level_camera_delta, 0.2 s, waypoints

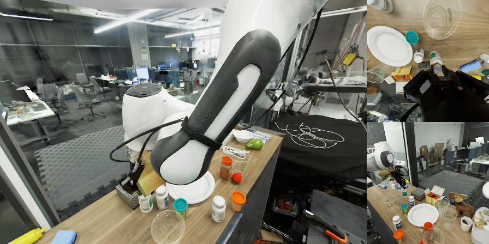R -146 382 358, -20 96 19, -70 0 -71, 27. Camera 541, -2 40 92, 100 5 0

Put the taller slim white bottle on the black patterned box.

R465478523498491498473
